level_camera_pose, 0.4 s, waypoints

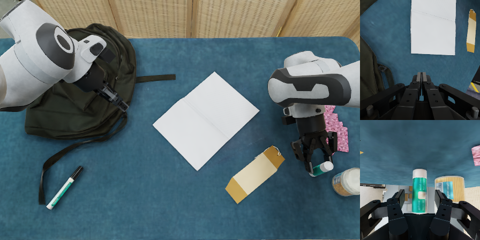R 415 784 182, 24 46 -86, 96 0 27, 51. L -161 677 328, 49 85 -20, 60 -50 -62, 1. Camera 834, 0 92 39, 100 0 0
R604696296524546414596500527051 L460669332549585480560450438001

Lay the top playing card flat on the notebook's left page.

R602677321525555421594506534051 L460669332549585480560450438000
